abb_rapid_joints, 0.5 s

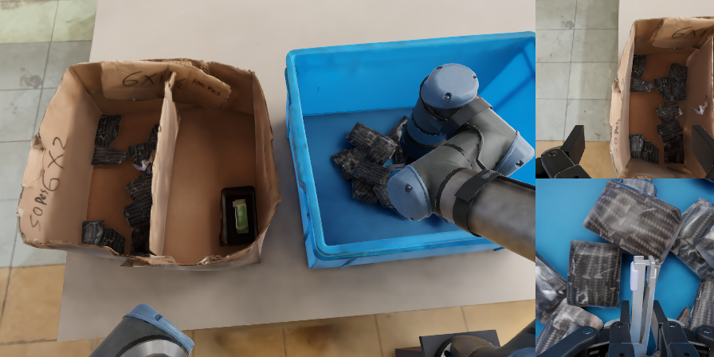R joints -62 -97 -126 -52 82 120, 443 -304 58, -2 -16 -99, -100 5 1, 19. L joints -45 -53 -111 -84 71 41, 371 417 425, 48 2 -88, 0 -100 -2, 88. Camera 117 77 836, 38 -7 -92, -8 -100 4
T_ROB_R: MoveAbsJ [-62.2,-96.7,-126.5,-51.8,82.3,120.3], vmax, fine, tool0;
T_ROB_R: g_MoveTo 19.4;
T_ROB_L: MoveAbsJ [-44.5,-53.0,-111.2,-83.7,71.3,41.0], vmax, fine, tool0;
T_ROB_L: g_MoveTo 87.6;

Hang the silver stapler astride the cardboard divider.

T_ROB_R: MoveAbsJ [-64.0,-92.9,-124.7,-56.9,82.1,118.4], vmax, fine, tool0;
T_ROB_R: g_MoveTo 0.2;
